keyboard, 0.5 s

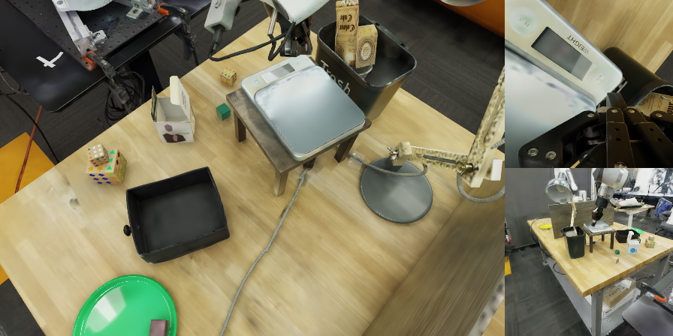R 96 416 456, 33 92 20, 24 -29 93, 0. Camera 618, 0 89 45, 100 0 0

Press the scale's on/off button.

> f2 s1
